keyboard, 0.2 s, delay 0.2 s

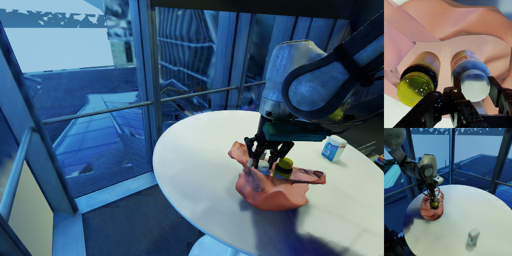R 228 362 454, 0 100 0, -100 0 -1, 40. Camera 458, 1 47 88, 100 -3 0

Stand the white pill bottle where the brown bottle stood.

> r56 w1 x40
